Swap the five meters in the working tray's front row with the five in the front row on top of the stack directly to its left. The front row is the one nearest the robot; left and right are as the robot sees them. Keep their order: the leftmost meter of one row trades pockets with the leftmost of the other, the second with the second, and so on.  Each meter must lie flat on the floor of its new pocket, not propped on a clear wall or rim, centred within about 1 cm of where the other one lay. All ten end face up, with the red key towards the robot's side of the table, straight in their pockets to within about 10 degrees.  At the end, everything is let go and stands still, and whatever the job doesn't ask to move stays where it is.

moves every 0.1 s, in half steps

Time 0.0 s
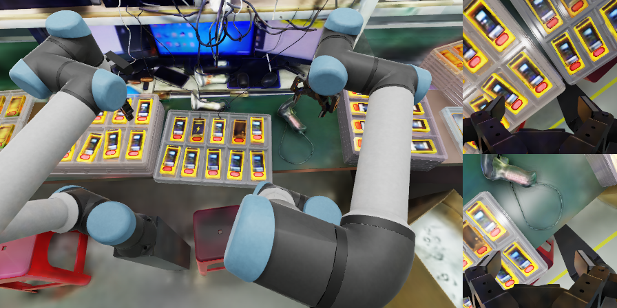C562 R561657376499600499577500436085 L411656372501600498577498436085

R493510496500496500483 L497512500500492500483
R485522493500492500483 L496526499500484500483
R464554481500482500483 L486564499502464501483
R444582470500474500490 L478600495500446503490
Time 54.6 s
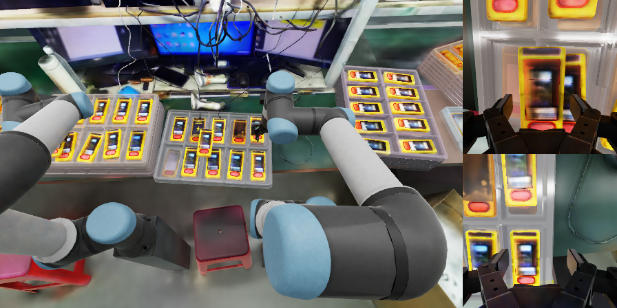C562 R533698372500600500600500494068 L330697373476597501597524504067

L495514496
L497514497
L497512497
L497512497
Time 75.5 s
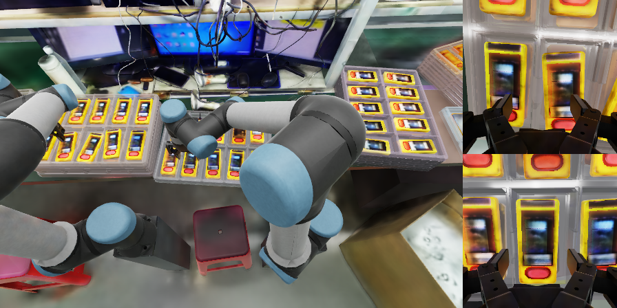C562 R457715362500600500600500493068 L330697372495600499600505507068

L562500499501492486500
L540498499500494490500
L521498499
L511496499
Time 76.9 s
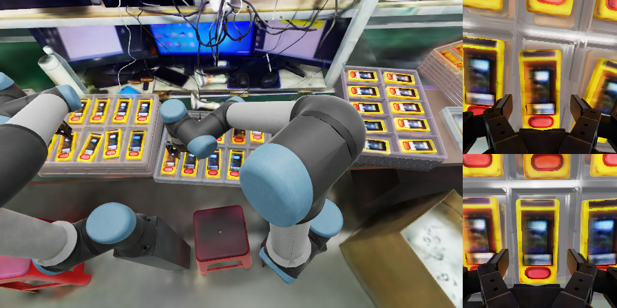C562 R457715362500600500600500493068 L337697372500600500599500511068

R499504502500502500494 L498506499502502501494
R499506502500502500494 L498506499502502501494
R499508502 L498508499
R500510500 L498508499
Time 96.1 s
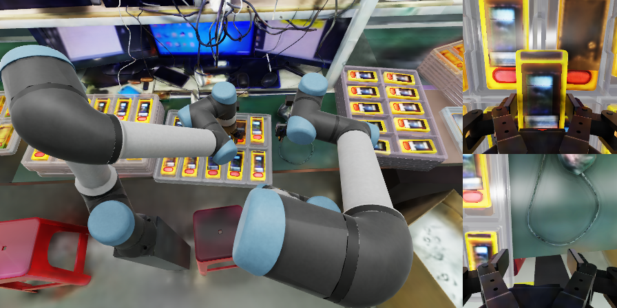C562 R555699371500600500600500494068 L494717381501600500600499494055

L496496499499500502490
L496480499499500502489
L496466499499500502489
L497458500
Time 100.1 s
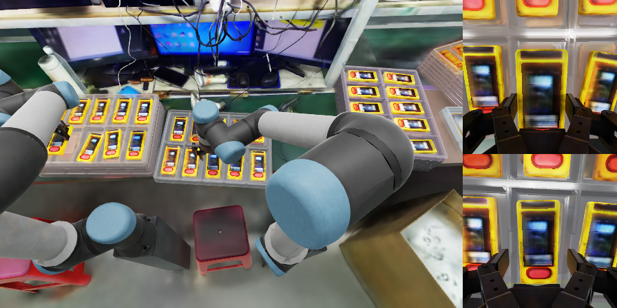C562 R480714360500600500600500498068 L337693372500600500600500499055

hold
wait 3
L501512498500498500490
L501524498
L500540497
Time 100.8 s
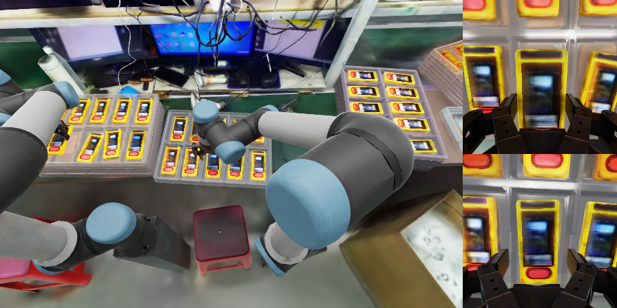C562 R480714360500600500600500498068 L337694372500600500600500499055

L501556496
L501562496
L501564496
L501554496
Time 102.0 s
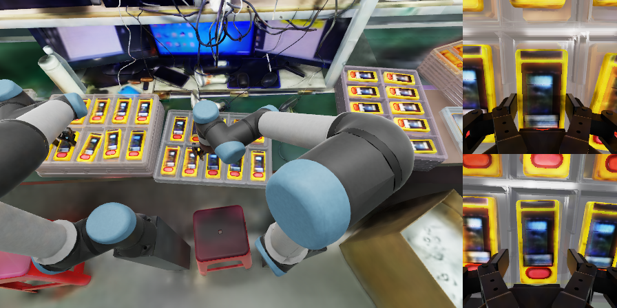C562 R480714360500600500600500498068 L337704372500600500600500500056

L501472498500500500513
L501462498500500500510
L500454500
L507452504
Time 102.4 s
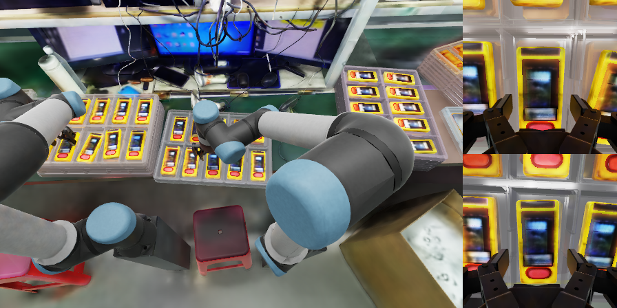C562 R480714360500600500600500498068 L337702371500600499600500500068

L515452504502504501500
L552456506502508501500
L586460508502512501500
L617474508503514500500
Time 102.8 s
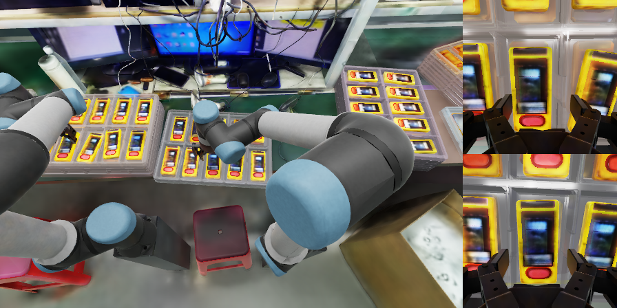C562 R480714360500600500600500498068 L342697371500600500600500498068

L637488506501516498500
L623498505501516498500
L604504502500514500500
L571504501500510500500
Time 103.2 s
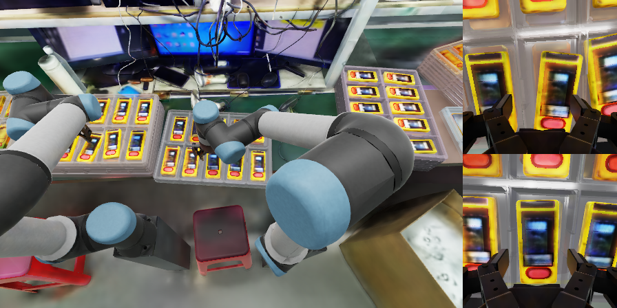C562 R480714360500600500600500498068 L357697372500600500600500492068

L546500501500506500500
L524498502
L513496503
L507496501
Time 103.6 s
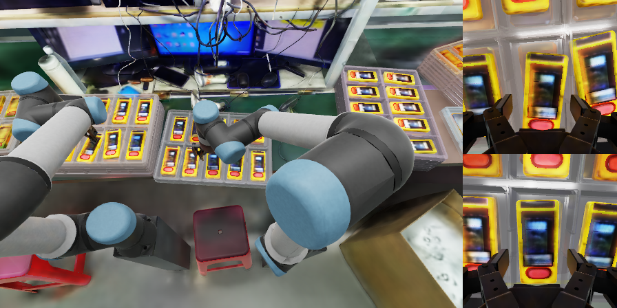C562 R480714360500600500600500498068 L360697372500600500600500491068

L504496501
L504496501
L502496501
hold
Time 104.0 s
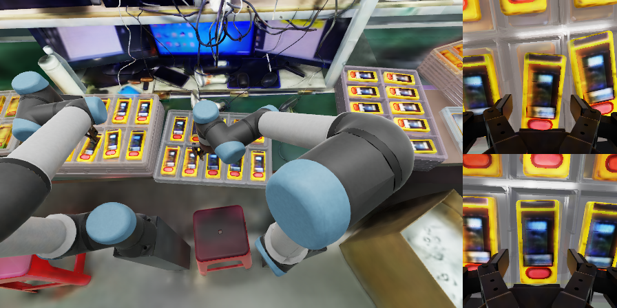C562 R480714360500600500600500498068 L361697371500600500600500490068

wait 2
R500502500500498500494 L500502503502500501494
R500504500500498500494 L502504501502502501494
R500506500500498500494 L502504501502502501494
R500508500 L500508500
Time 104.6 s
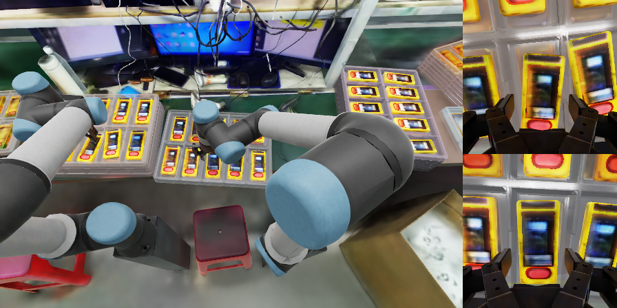C562 R480714360500600500600500499062 L361697372500600500599500490063

R500510500 L500508500
R500510500 L501510498
R500510500 L500510497500502500500
R501510498 L500510497
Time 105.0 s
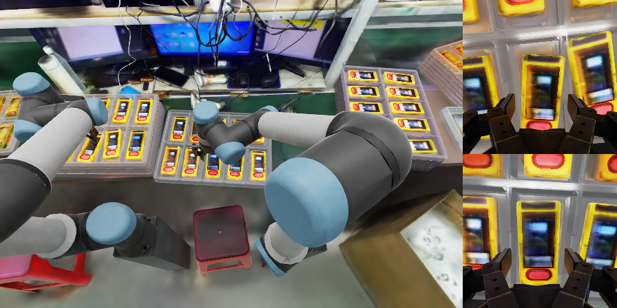C562 R480715360500600500600500499062 L361698372500600501599500489062

R501510498 L500512497
R501510498 L500512497
R501512498 L500512497
R501512498 L500514497498502499500
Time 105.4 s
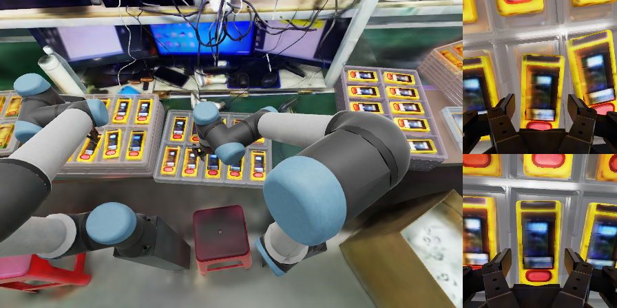C562 R480716360500600500600500499062 L361698372500600501599500488062

R501512498 L501514498
R501512498 L501514498
R500512500 L500514497
R500510500 L500512497
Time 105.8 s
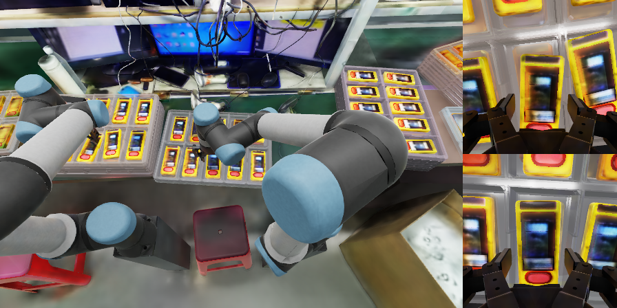C562 R480717360500600500600500499062 L361699372500600501599500488062

R500510500 L498512499
R501510498 L498512499
R501510498 L498512499
R501512498 L500514497
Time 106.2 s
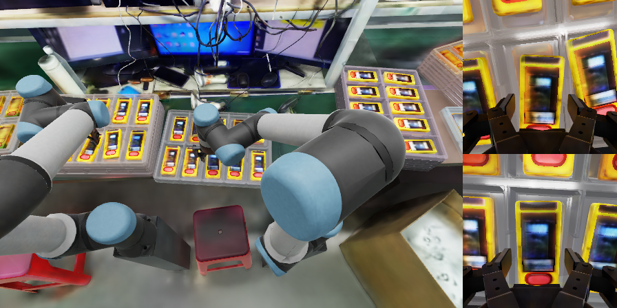C562 R480718360500600500600500499062 L361700372500600501599500487062

R501512498 L500514497
R501512498 L500514497
R501512498 L500514497
R501510498 L500512497
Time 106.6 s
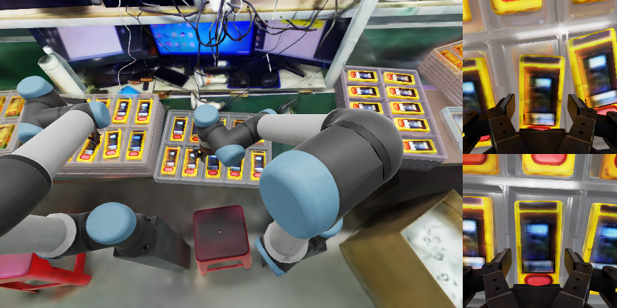C562 R480719360500600500600500499062 L361701372500600501599500487062

R501510498 L498512499
R501510498 L498512499
R500510500 L498514499
R500510500 L500514497
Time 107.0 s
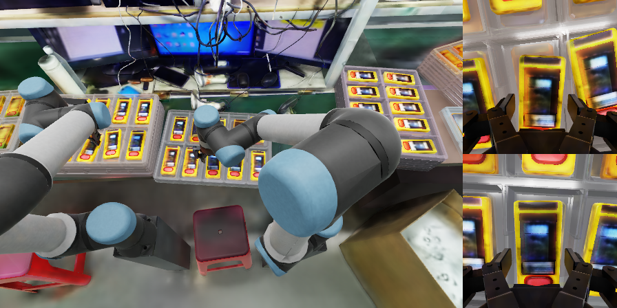C562 R480720360500600500600500499062 L361702372500600501599500487062

R500512500 L500514497
R501512498 L498514496
R501512498 L500514497
R501510498 L500512497
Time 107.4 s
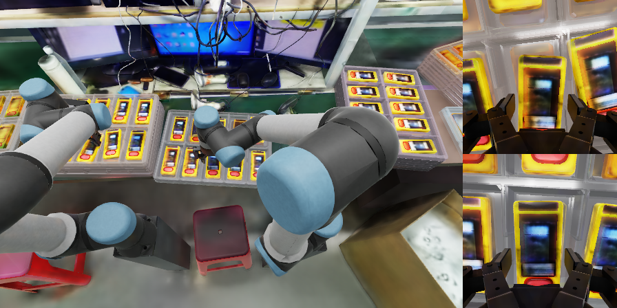C562 R480721360500600500600500499062 L361703372500600501599500487062

R501510498 L500512497
R501510498 L500512497
R501510498 L500512497
R501510498 L498512499
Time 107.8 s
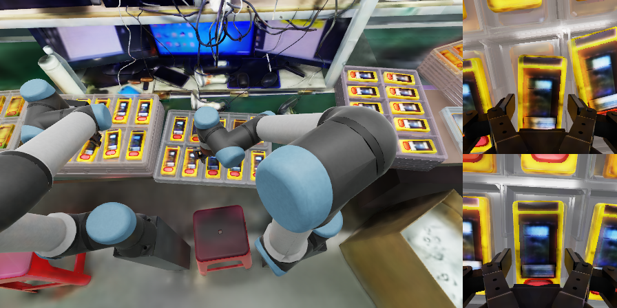C562 R480721360500600500600500499062 L362704372500600501599500487062

R501510498 L498512499
R501510498 L498512499
R501508498 L500510497
R501508498 L500510497
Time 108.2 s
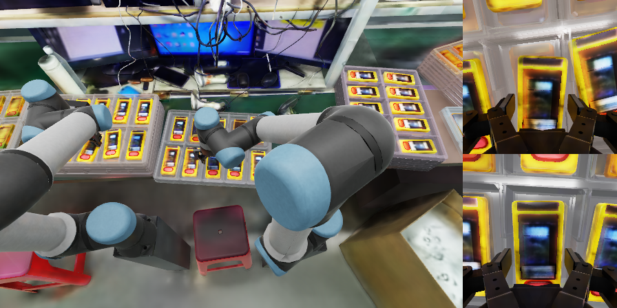C562 R480722360500600500600500499062 L361704372500600501599500487062

R501508498 L498510496
R500508500 L500510497
R500508500 L500510497
R500506500 L498510499
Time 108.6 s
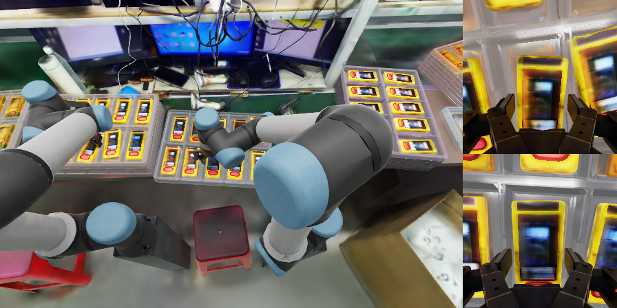C562 R480723360500600500600500499062 L362705372500600500599500487062

R500500500 L500500500
R500500500
L501498498
hold
hold
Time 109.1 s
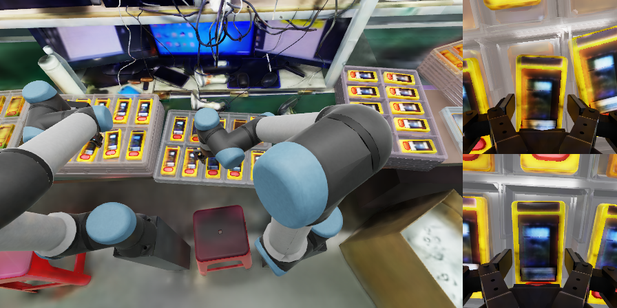C562 R480723360500600500600500499062 L362705372501600500599499488062

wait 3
L499498502
hold
hold
R503498500 L496498502
hold
L496500502
L496502502
L497504500
R503498500500500500494 L497504500500500500494
R503498500500500500494 L497506500500500500494
R503498500500500500488 L497506500500500500488
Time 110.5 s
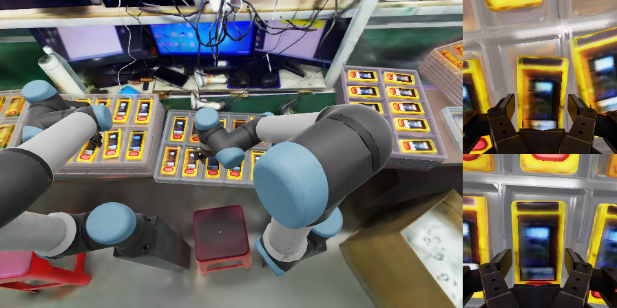C562 R480723360500600500600500499059 L361705372500600500599500487060

R503498500500500500488 L498506499500500500488
R503498500500500500493 L497504497500500500492
R502498501500500500494 L499498494500500500493
R500498500500500500495 L501494493500500500493
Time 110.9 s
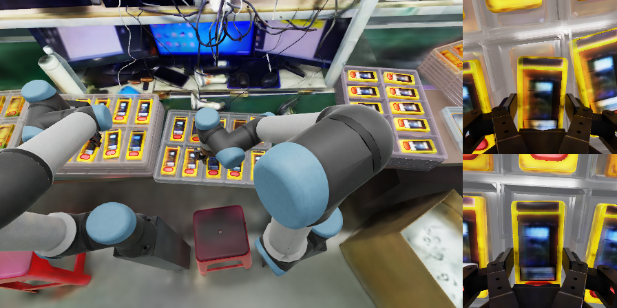C562 R480723360500600500600500499055 L361705372500600501599500487055

L502496491500500500494
R500500500 L500500500
L500500500
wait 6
R500496500500500500489 L500496500500500500489
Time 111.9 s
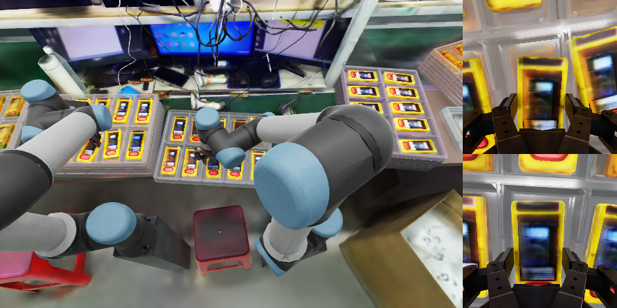C562 R480723360500600500600500499055 L361704372500600501599500487055

R500492500 L500492500
R500478500 L500478500
R500464500 L500466500
R500448500 L500452500
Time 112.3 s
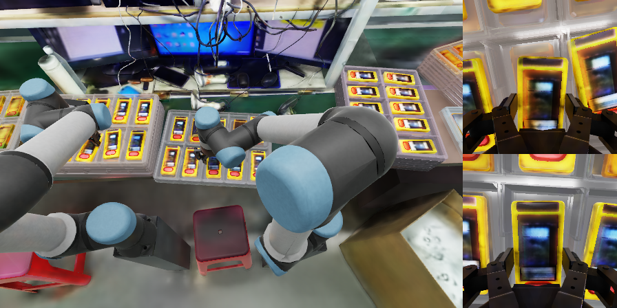C562 R481721360500600499600500499055 L361703372500600500599500487055

R499436502 L500442500
R499438502 L500444500
R499444502 L500448500
R490454510 L500454500
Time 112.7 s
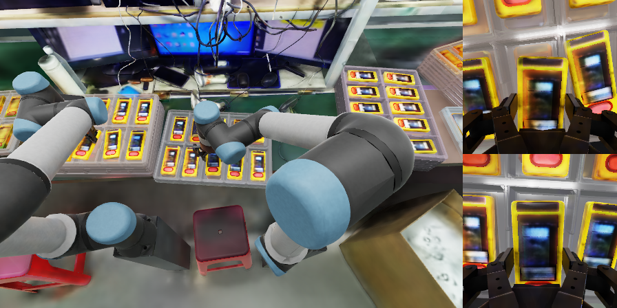C562 R481714360500600499600500499055 L361697372500600500599500487055

R479462516 L500458500
R448464538500502500490 L501470498
R422466558500504500490 L501478498
R385472584500506500490 L501486498
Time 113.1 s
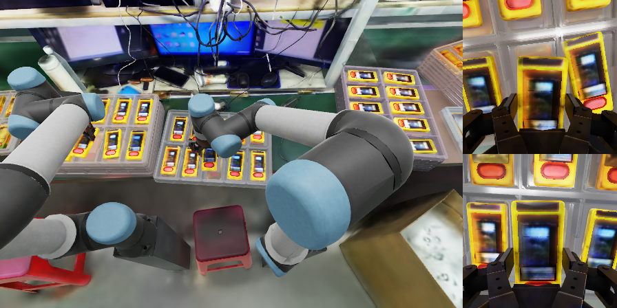C562 R476710364500600500600500499055 L361693372500600500599500487055

R357480603500508500490 L500492500
R349494606500508500490 L500494500
R350506605500508500490 L500496500
R376512585500506500490
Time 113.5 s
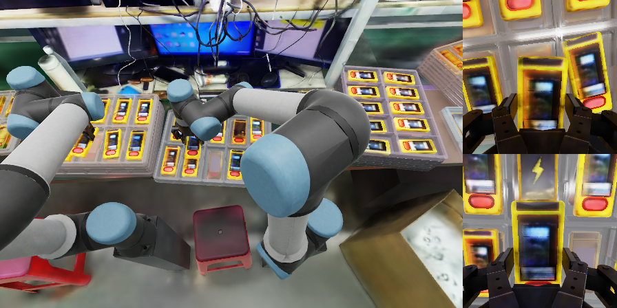C562 R459708376500600500600500496055 L361692372500600500599500487055

R403514568
R436510543
R461508525
R479504514
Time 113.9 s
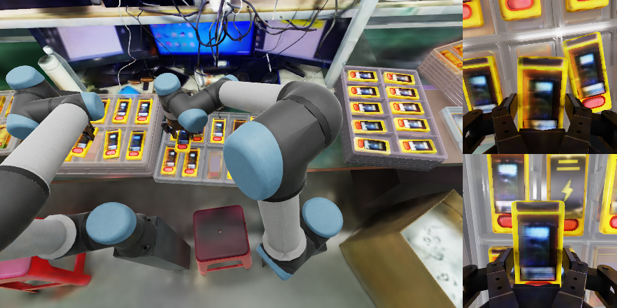C562 R450709383500600500600500494055 L361692372500600501599500487055

R488504506
R493502502
R494502501
hold
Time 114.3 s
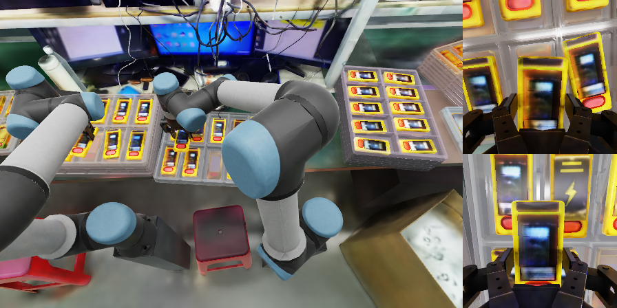C562 R449710383500600500600500494055 L361692372500600501599500487055

hold
hold
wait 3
R503508500
R503516500501502498490
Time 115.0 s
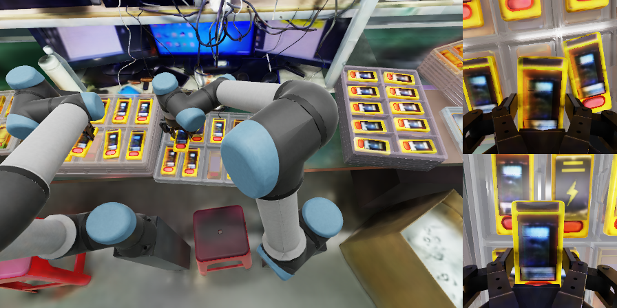C562 R449710383500600500600500494055 L361692372500600501599500487055

R503528500
R503538500
R501540498
R501536498
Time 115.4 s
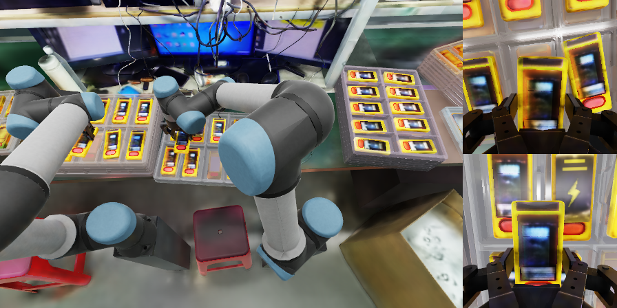C562 R449713383500600500600500493055 L361692372500600501599500487055

R501528498
R501520498
R503512497
R503508497
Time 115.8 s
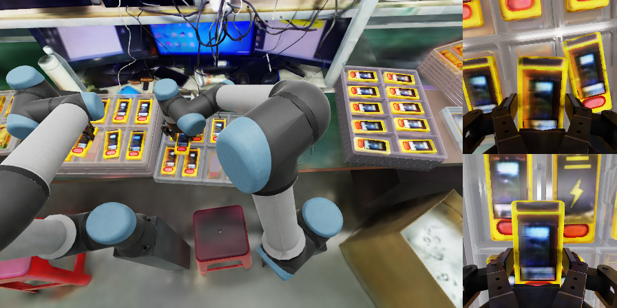C562 R449716383500600500600500493055 L361692372500600501599500487055

R503504497498500499514
R503502500498500499513
R503486500498500499513 L514500499
R503470500500500500513 L527500496
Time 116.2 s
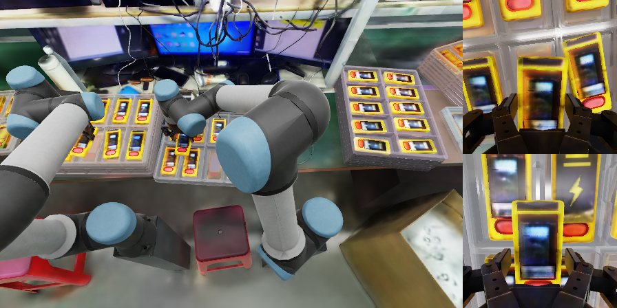C562 R449716383501600500600499493065 L362692372500600501599500487055

R510460500500500500505 L566500495
R518454500 L601500490
R559454497 L646500485499498502490
R596456493 L677500482
